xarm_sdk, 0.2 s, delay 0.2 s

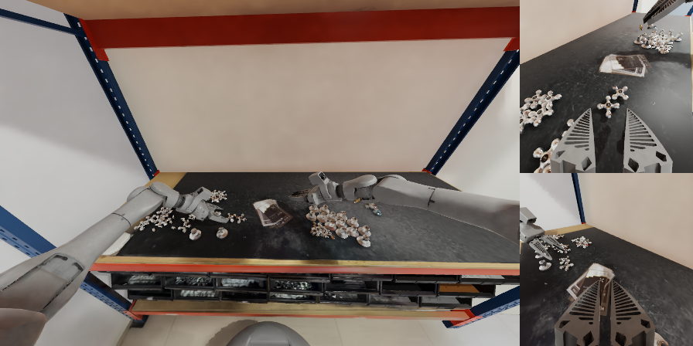R 648 -127 150, 53 62 -58, 76 -64 0, 22. L 598 247 60, 36 -56 -75, -84 -54 0, 75. Base. Camera 59 26 665, 85 3 -53, 2 -100 -2
right.set_servo_cartesian([647.6, -127.0, 150.4, 179.6, -54.8, 50.2])
right.set_gripper_position(153)
left.set_servo_cartesian([597.9, 247.5, 59.7, 180.0, -41.8, -57.2])
left.set_gripper_position(535)
base.move(0.0, 0.0, 0.0)

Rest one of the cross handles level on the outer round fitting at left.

right.set_servo_cartesian([647.6, -126.3, 151.6, 179.7, -54.9, 50.1])
right.set_gripper_position(162)
left.set_servo_cartesian([601.3, 241.7, 56.2, 180.2, -42.0, -57.3])
